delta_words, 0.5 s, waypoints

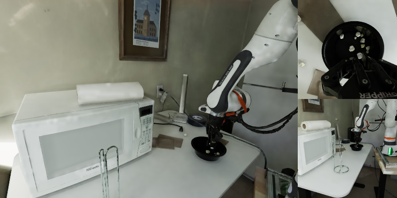R 355 441 681, -1 100 -1, 7 0 -100, 19. Camera 520, 1 29 96, 100 -4 0

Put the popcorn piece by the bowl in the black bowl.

R right 12 down 39 away 23 ccw 1 tipright 1 open 1
